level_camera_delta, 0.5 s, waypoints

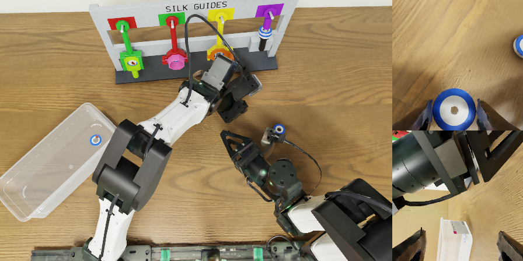R 81 787 241, -63 20 75, 24 97 -6, 57. L 122 844 358, 55 81 22, 49 -10 -87, 33. Camera 904, 0 95 32, 100 0 0

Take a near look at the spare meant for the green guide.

R500500500500500500501 L494545502509506509467
